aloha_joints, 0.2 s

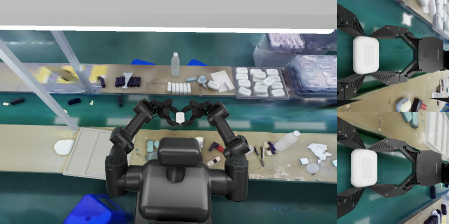R joints -40 -21 38 -59 3 7 73, 530 -39 14, -2 71 -71, 100 3 0, 89. L joints -48 17 -50 -53 3 11 -63, 528 -17 11, 3 -71 -71, -100 -4 0, 89. Camera -175 9 1310, 50 3 -86, 4 -100 -1
[-0.843, 0.298, -0.874, -0.930, 0.060, 0.197, -1.105, 0.82, -0.697, -0.367, 0.661, -1.028, 0.056, 0.117, 1.273, 0.82]

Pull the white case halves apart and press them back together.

[-0.845, 0.290, -0.877, -0.913, 0.057, 0.186, -1.101, 0.60, -0.699, -0.361, 0.665, -1.011, 0.059, 0.104, 1.269, 0.60]
